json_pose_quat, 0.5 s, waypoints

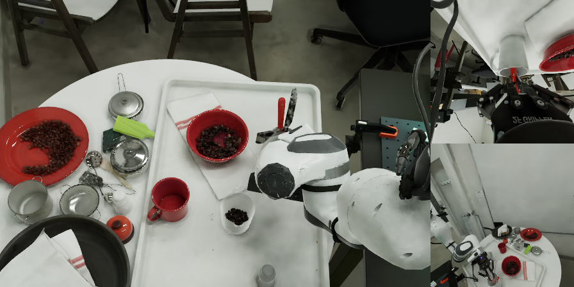R 368 -124 123, -8 -76 -65, 99 -10 1, 13. Camera 441 567 1132, 8 -53 -84, -99 -14 0
{"arm": {"position": [0.368, -0.124, 0.123], "rotation": [0.283, 0.675, 0.606, -0.311], "gripper": 0.013}}

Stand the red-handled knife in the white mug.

{"arm": {"position": [0.365, -0.124, 0.125], "rotation": [0.281, 0.677, 0.605, -0.311], "gripper": 0.003}}
